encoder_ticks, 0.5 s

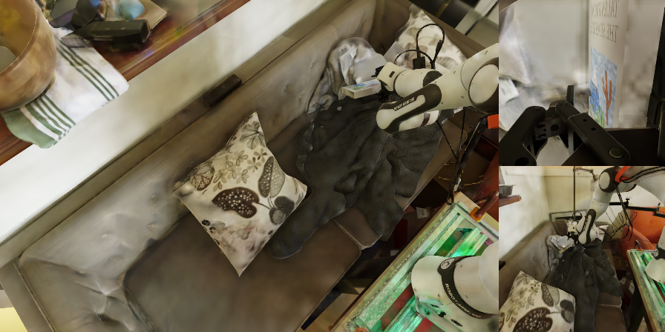R joints -48 68 1 -95 -18 203 -92, 547 -501 203, 51 -36 -78, -72 32 -62, 65. Camera 322 371 1122, 29 -26 -92, -66 -75 0
1504,2824,2059,965,1840,4355,1006,65

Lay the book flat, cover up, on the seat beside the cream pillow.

1483,2851,2084,999,1833,4346,997,0
